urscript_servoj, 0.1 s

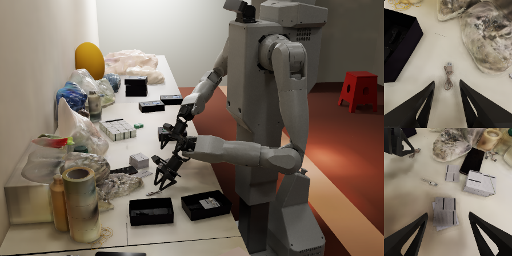R joints 2 -54 41 123 -52 -37 -24, 415 -149 81, 58 32 -74, 51 -86 3, 84. L joints 1 20 -30 -103 55 38 -55, 545 120 39, 65 8 -75, 13 -99 0, 50. Camera 976 1692 897, -33 -88 -34, -94 35 0
servoj([0.0419, -0.9456, 0.7118, 2.1420, -0.9127, -0.6404, -0.4187]) # right
rq_move(18) # right
servoj([0.0181, 0.3414, -0.5230, -1.7938, 0.9643, 0.6560, -0.9556]) # left
rq_move(112) # left

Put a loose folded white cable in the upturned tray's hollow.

servoj([0.0413, -0.9427, 0.7112, 2.1423, -0.9095, -0.6374, -0.4234]) # right
rq_move(17) # right
servoj([0.0210, 0.3437, -0.5278, -1.7875, 0.9533, 0.6450, -0.9502]) # left
rq_move(111) # left
